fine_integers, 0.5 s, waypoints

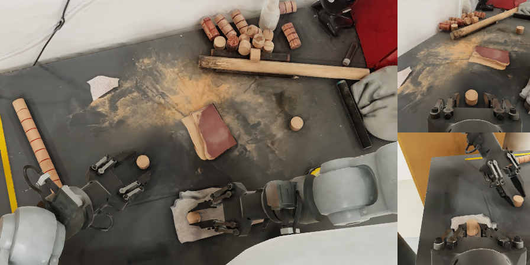R 200 30 35, 0 77 -64, 100 0 0, 22. L 317 117 20, 50 -58 -64, -76 -65 0, 48. Camera 111 31 1076, 23 -3 -97, -12 -99 0
20034,2980,3511,-17004,-17035,-7921,2229,31718,11727,2020,23287,-10756,10858,4832

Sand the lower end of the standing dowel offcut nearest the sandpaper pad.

20051,2965,3378,-16991,-17033,-7910,4044,31894,11473,1767,23225,-10772,10889,1036
